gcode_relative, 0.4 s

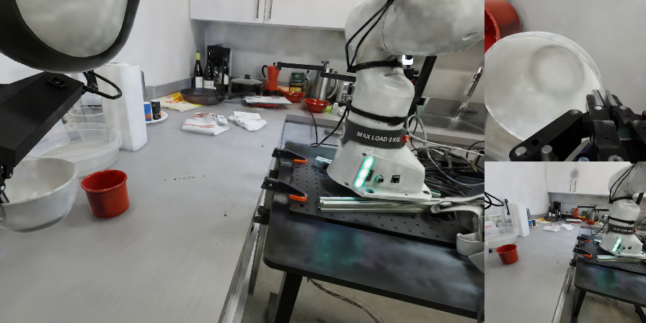R 533 400 157, 22 -16 -96, -32 92 -23, 6. Camera 179 567 373, 17 -87 -45, -97 -23 7

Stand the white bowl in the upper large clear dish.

G91 G1 X37.4 Y-44.9 Z10.5 A0.2 B-0.1 C0.1 S0.0
